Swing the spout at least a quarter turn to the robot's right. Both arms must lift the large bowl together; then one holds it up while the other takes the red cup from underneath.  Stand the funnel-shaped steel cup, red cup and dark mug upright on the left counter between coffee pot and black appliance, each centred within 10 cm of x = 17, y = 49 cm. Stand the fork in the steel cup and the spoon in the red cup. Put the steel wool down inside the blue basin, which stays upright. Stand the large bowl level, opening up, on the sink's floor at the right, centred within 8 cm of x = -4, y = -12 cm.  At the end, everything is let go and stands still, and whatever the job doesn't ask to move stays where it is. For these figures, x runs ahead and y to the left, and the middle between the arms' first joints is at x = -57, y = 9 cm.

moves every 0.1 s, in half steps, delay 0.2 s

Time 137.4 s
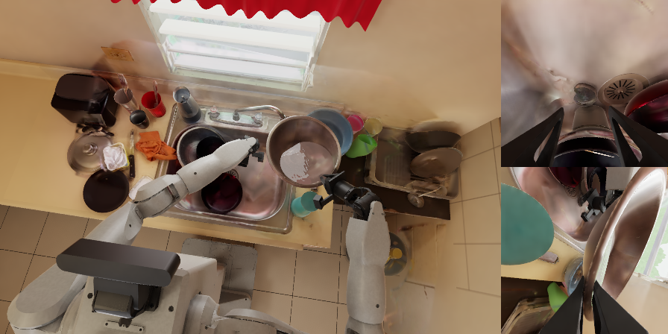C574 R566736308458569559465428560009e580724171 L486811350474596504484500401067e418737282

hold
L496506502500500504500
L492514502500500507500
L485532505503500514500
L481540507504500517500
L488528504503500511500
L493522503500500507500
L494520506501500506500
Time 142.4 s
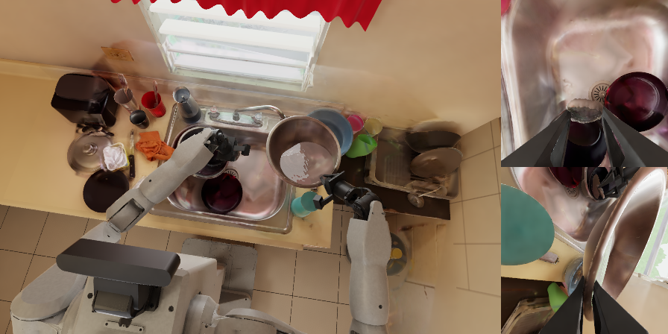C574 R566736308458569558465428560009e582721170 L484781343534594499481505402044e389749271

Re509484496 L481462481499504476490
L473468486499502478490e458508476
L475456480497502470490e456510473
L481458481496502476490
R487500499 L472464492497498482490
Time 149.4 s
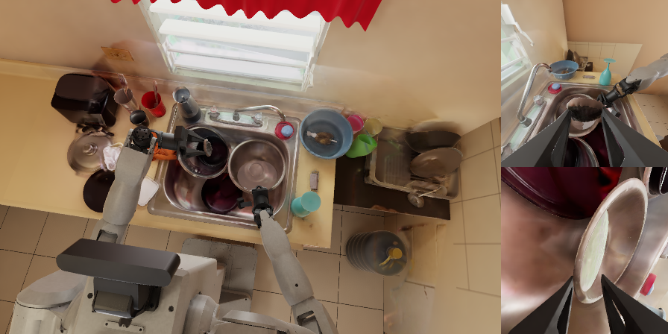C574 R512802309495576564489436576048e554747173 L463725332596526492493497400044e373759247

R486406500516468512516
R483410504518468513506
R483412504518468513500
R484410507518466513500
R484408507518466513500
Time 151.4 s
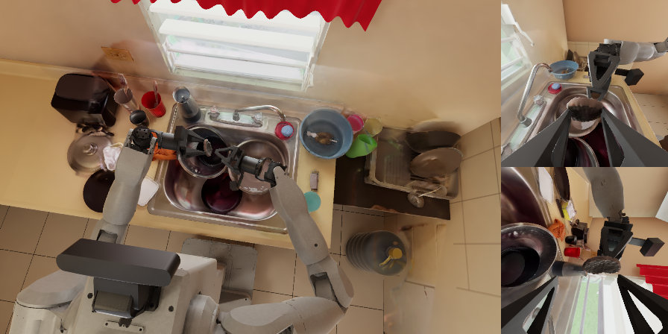C574 R472732328407516534485401504089e565742210 L463725332596526492493497400044e373759247

R494494501e514486511
hold
R511496505
R505498503
hold
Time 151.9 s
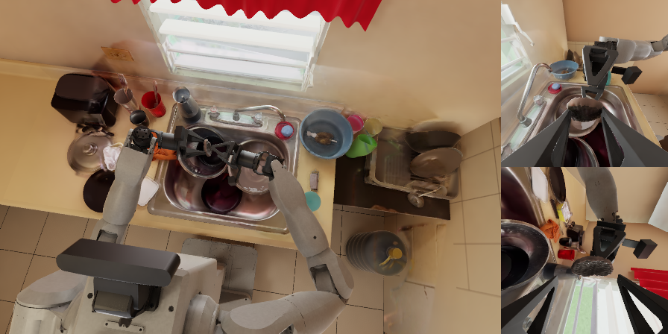C574 R469728330406513531486401500089e566740216 L463725332596526492493497400044e373759247

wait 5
R493500503497500501500
R485500505493500500500
R471498508490500501500e509484527
R467492512490500501500e511482532
R474490512493500500500
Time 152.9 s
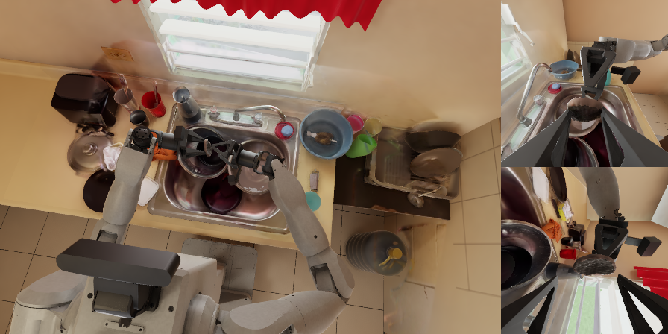C574 R468730331406515532486401504089e566740217 L463725332596526492493497400044e373759247

R486488515
R482494510496502502500
R478498505e501494517
R477498502e505490519
R485496505498498499500
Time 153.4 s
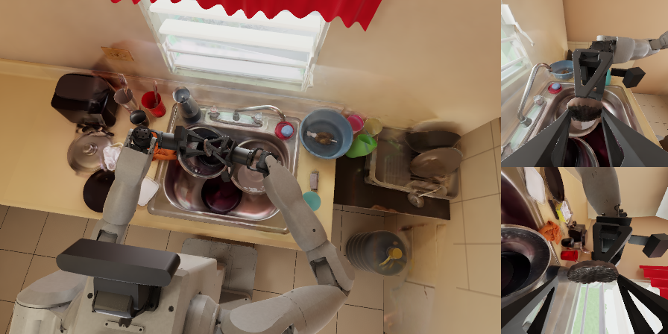C574 R463729333407516532487401510089e567738222 L463725332596526492493497400044e373759247

R492496509
R490498508
R491500504500500500469
R489500498500500500469
R492500497500500500481
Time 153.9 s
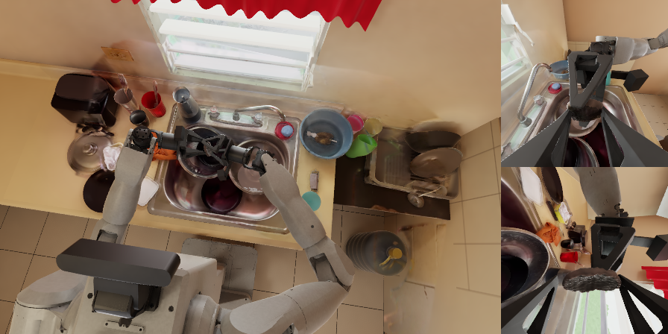C574 R461729335406516531487402511083e567737225 L463725332596527492493497400044e373759247

R495504497500498500491
R496504500500498500491
R494502499500500500491
R495502497
R495502497e505496503
hold
R499504497
R501504498
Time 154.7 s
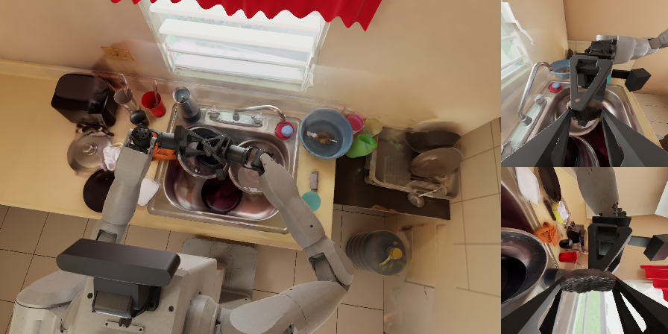C574 R460728335406515532488401512068e566737226 L463725333596527493493497400043e373759247

hold
hold
L503500499500500500531
L503500499500500500531
L501502498500500500521
R504490505 L498506503
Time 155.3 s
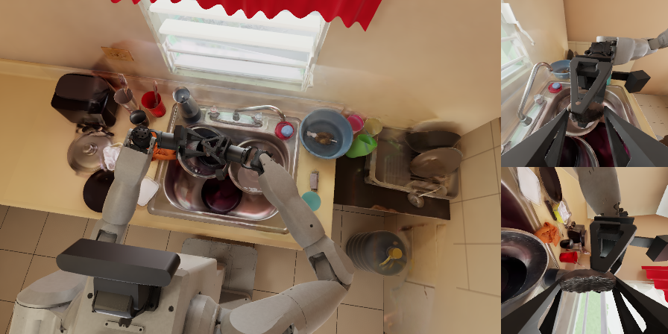C574 R459729335406516531487402512068e566737226 L463725332596526492493497400061e373759247

R504492505 L496506502
R503496502 L496504502
L497504501
hold
hold
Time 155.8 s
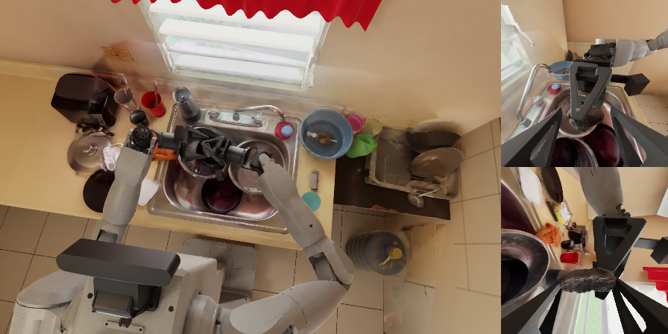C574 R459729335406516531487402512068e567736226 L463724332596526492493497400072e373759247

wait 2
R512498496 L491500499
R523496493 L483498497
R548494487497502498490 L464496494
R566494484494504499490 L450492490
R577496486489510498490 L446492488
R581502491485514498490e559448461 L451494488
R561506493486512496490e547456470 L464496490e459492491
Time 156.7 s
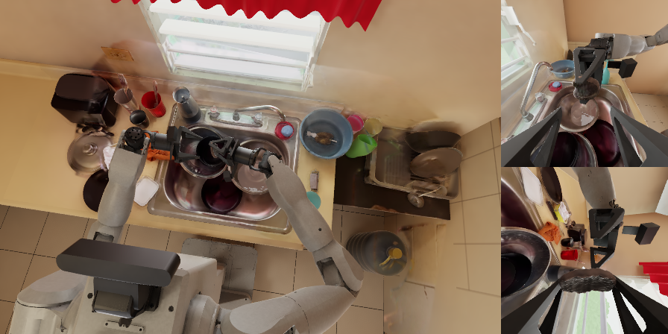C574 R469726333407516533488402514068e573732222 L456724331596526493493497400072e369758245

R562506498483514494490 L476496492e464492494
R568504504476520497490 L479498496
R550502503482516498490 L485498498
R559508504483518497490 L495498497
R565506505478522498490
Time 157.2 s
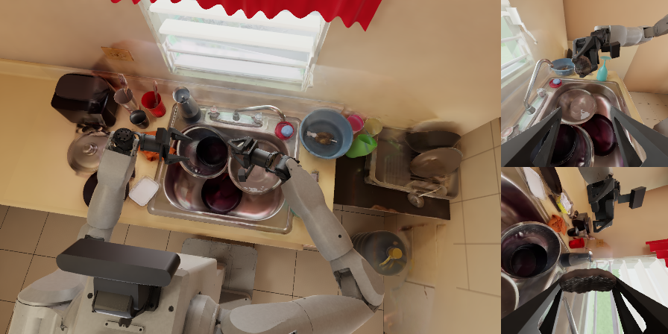C574 R485726333412523543490405530068e583722214 L449723330596527493493497400072e362757243

R548508502480516497490 L499496497
R557506502482516496490 L499496497e485494502
R565502505478522498490 Le482494503
R552502504482516498490
R559506504482516496490
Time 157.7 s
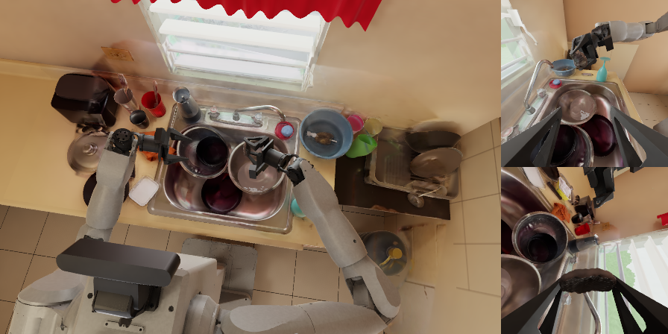C574 R498726335420532552495412547068e590714209 L448723330596526492493497400072e361757243

R564504507478520498490
R552506504482518498490e511482486
R557504502482518496490e512478484
R563508504476522497490
R548512502479516499490
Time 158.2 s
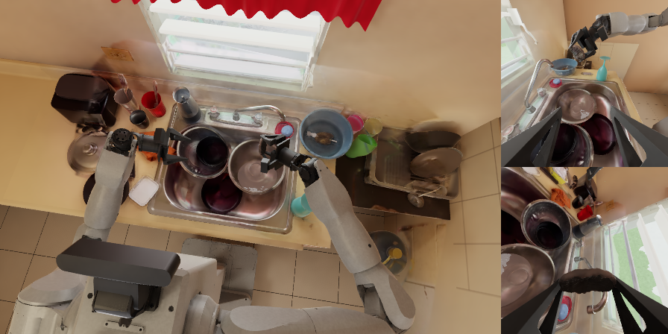C574 R513726337430542558502420560068e594706205 L448723329596527493493497400072e359756243

R556506504482516498490
R567502506478520498490
R555504503480516497490
R558500505483518497490
R563498508478522498490
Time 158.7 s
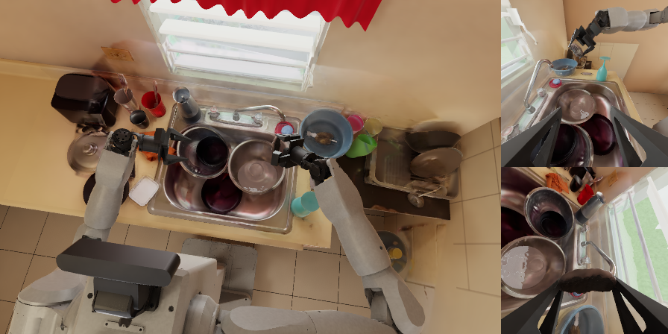C574 R526728337440553559512433573068e597701203 L448723329596526492493497400072e359756243

R552500507482518498490
R559496511485518498490
R566502510478522498490
R550502507482516498490 Le490496501
R549506519484518499490 Le490496501
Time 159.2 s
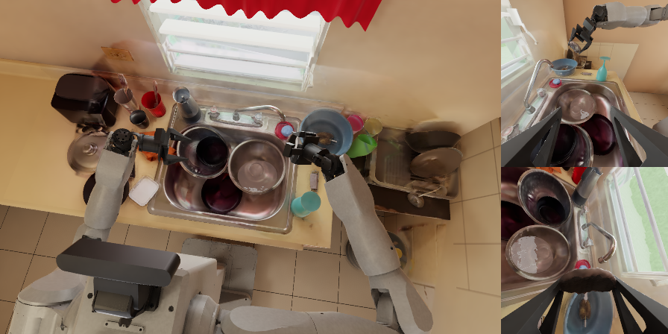C574 R540728339450564559524445580068e599696203 L448723329596526492493497400072e359756243

R553520521477522500490
R557532533473528498490
R546538543475526499490e475546552
R521526531486516500490e479538541
R517528534485516502490
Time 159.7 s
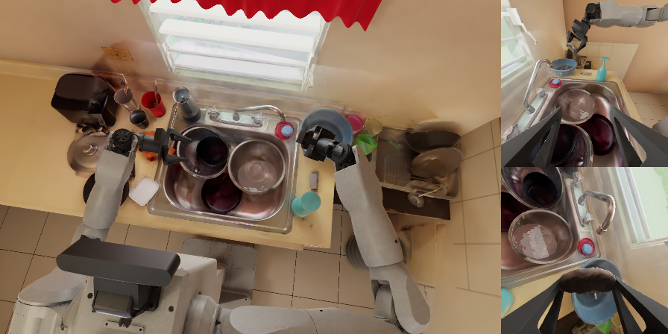C574 R556733343464577553539461583068e598698208 L448723329596526492493497400072e358756243

R527538533478518501490
R531528533484518499490
R524522538486516500490
R527534536478520501490
R532526536485518498490
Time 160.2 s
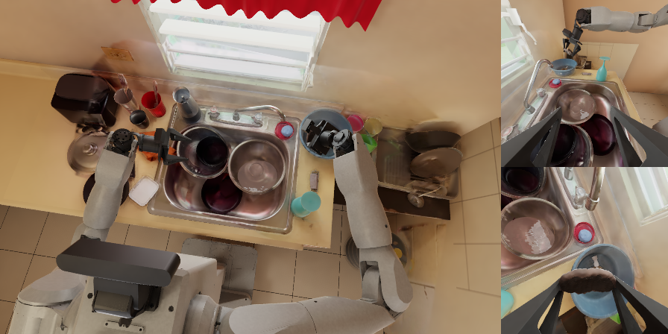C574 R563742350472585545551474582068e593705219 L448723329596526492493497400072e358756243

R520526536486516500490
R525536536478518501490
R527528536484518499490
R519524538486516500490
R524530538479520499490
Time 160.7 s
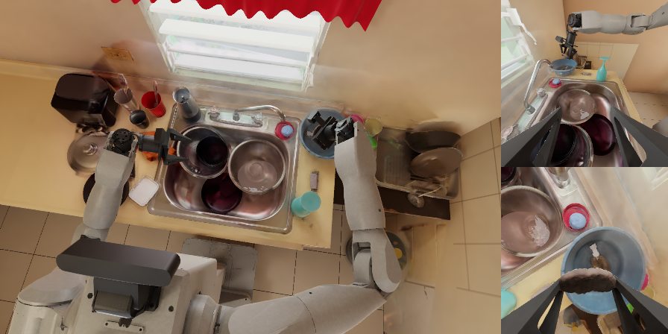C574 R573752357481592534565486575068e588707231 L448723329596526492493497400072e358756243

R530526535483518497490
R514528539488512500490
R511540540489512503490
R516542536488512500490
R502548532492506502490
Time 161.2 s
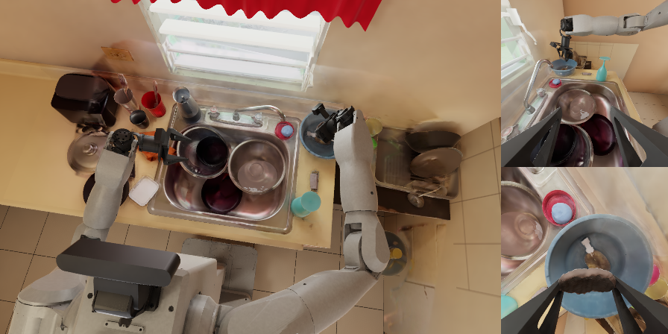C574 R579759364485596523574496567068e582708243 L448723329596526492493497400072e358756243

R500556535494504501490
R500558538
R494556532
R491550525
R492542521
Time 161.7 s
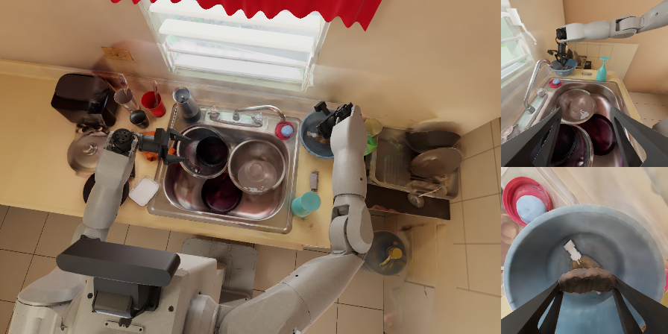C574 R584773371487597518578499562068e573710255 L448723329596526492493497400072e358756243

R493534519
R493520512
R492514509
R493514507
R494518510
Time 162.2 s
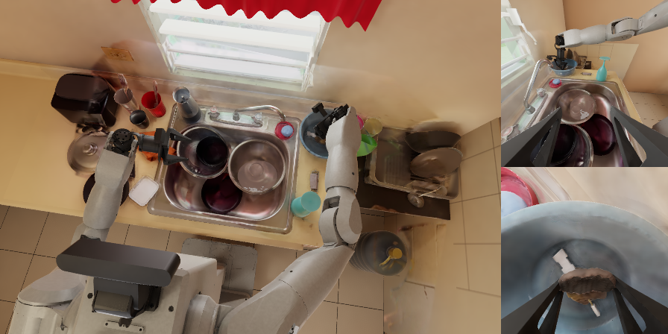C574 R583781375486597518578499562068e567712261 L448723329596526492493497400072e358756243

R492516509
R492514509
R491510506
R494510506
R495512504
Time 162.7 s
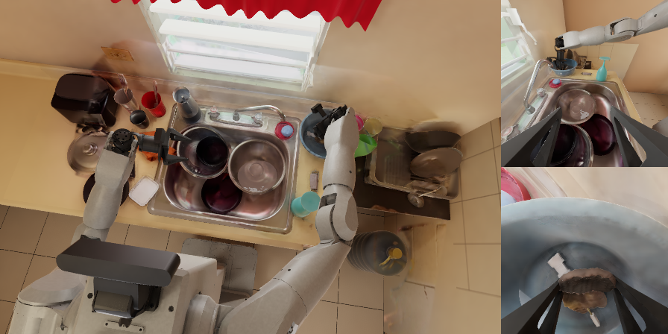C574 R583785376486597518578499562068e564713263 L448723329596526492493497400072e358756243

R495508504
R492502505
R492500505
R493500503
R493500503
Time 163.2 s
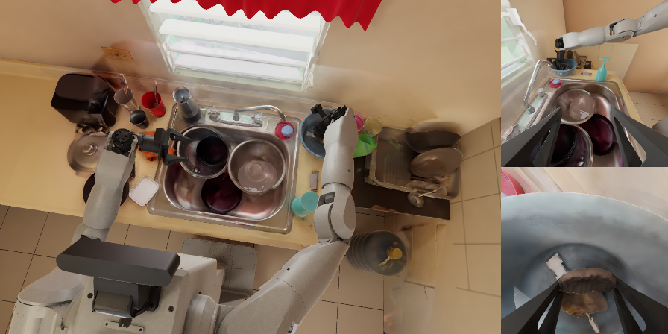C574 R583786376486597518578499562068e563713264 L448723329596526492493497400072e358756243

R496502500
hold
hold
hold
R500500500498502499522
R501500498498502499522
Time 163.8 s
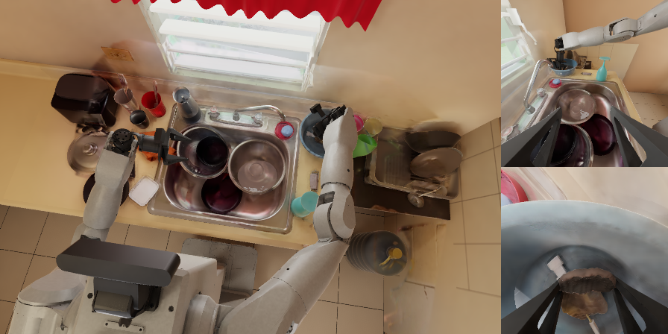C574 R583786377486597518578499563068e563713264 L448723329596526492493497400072e358756243

R500500500500500500516
hold
hold
hold
hold
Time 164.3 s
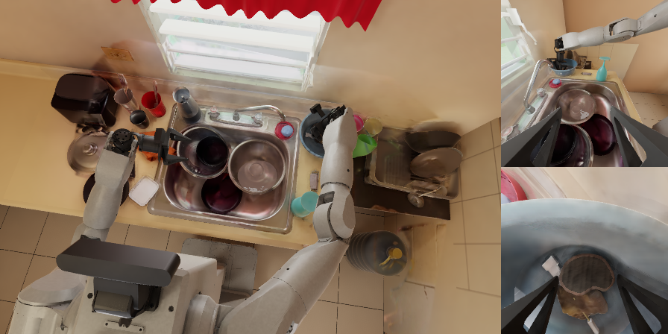C574 R583786377487597518578499562088e563713264 L448723329596526492493497400072e358756243

R499490497
R498478492
R499456483
R508440472
R515422457
R514406455
R508400449
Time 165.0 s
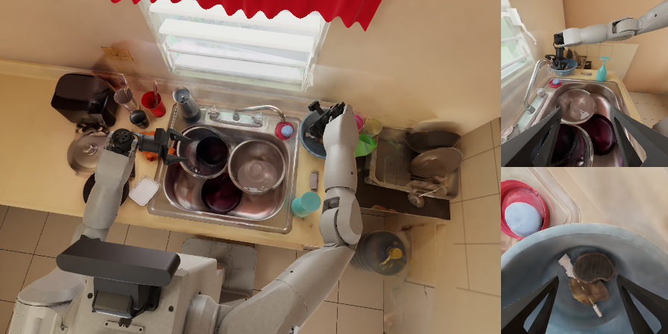C574 R580777375486597518577499563088e569711259 L448723329596526492493497400072e358756243

R508400449
R505416449
R505430454
R504454467
R503470476
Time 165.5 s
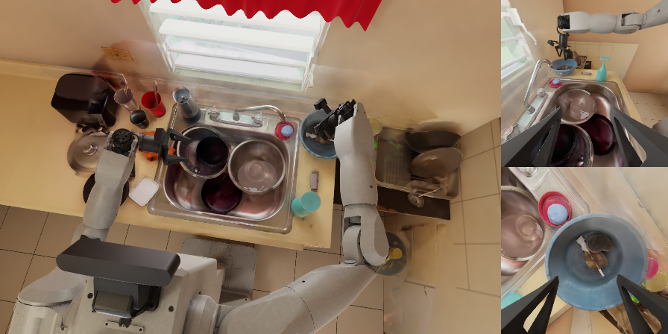C574 R580754364487597519578499563088e582705246 L448723329596526492493497400072e358756243

R505488489
R501498494e499506497
R500502496
R500506496
R498504499
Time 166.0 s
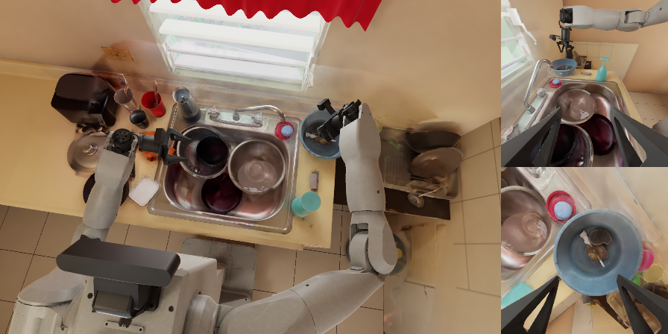C574 R581748360487597519578499562088e586702242 L448723329596526492493497400072e358756243

R498504499
hold
hold
hold
L498508496500500504460
L495516492501500510460
